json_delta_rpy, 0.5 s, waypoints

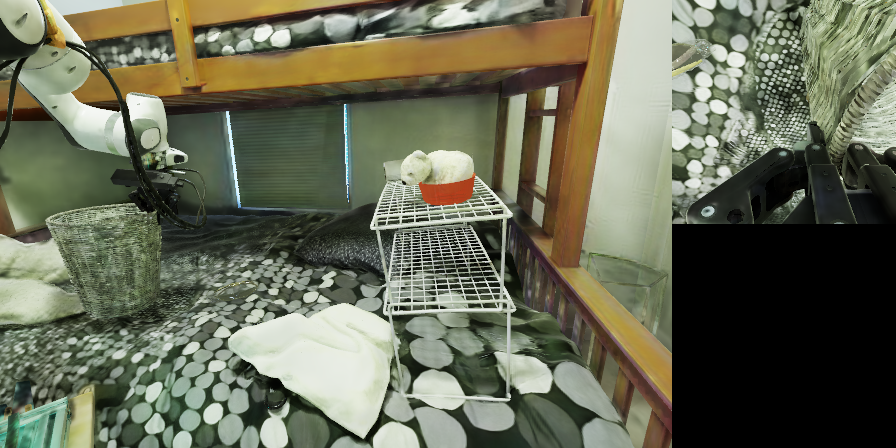R 591 -312 304, 27 8 -96, 42 89 19, 10. Camera -491 -251 553, 82 -50 -29, -54 -84 -6

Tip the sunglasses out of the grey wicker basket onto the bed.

{"arm": {"position": {"x": 12.6, "y": -12.6, "z": -53.4}, "rotation": {"roll": 1.2, "pitch": -3.4, "yaw": -1.4}, "grip": 0.00}}
